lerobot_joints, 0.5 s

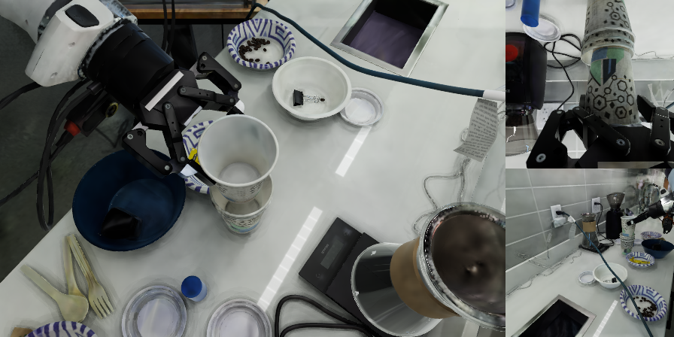R joints -7 29 18 -96 73 144 -105, 772 219 208, 47 73 -49, -84 55 2, 79. Camera 959 240 540, -46 1 -89, 1 100 0
{"j1.pos": -6.6, "j2.pos": 28.5, "j3.pos": 17.6, "j4.pos": -95.5, "j5.pos": 73.3, "j6.pos": 143.5, "j7.pos": -105.1, "grip.pos": 90}

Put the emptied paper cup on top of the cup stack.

{"j1.pos": -7.0, "j2.pos": 32.7, "j3.pos": 18.4, "j4.pos": -95.2, "j5.pos": 78.5, "j6.pos": 145.0, "j7.pos": -113.1, "grip.pos": 91}
